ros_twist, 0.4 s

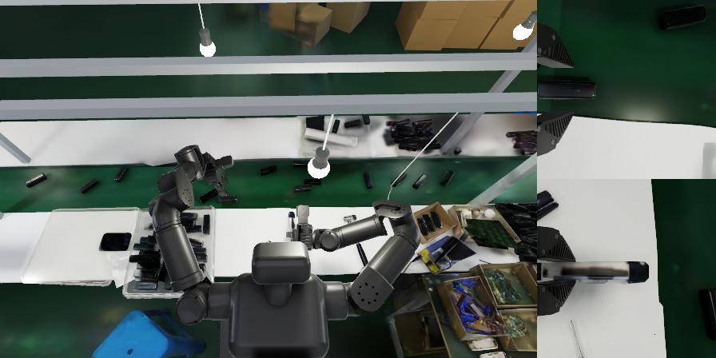R 348 -98 54, 38 15 -91, 2 -99 -16, 22. L 563 219 119, 2 -28 -96, -100 -9 0, 53. Camera -140 30 1341, 52 -1 -85, -2 -100 0

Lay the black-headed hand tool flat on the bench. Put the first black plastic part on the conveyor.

right_twist: {linear: {x: -0.047, y: -0.042, z: -0.015}, angular: {x: -0.34, y: 0.10, z: -0.04}}
right_gripper: {position: 0.010}
left_twist: {linear: {x: 0.000, y: 0.000, z: 0.000}, angular: {x: 0.00, y: 0.00, z: 0.00}}
left_gripper: {position: 0.054}
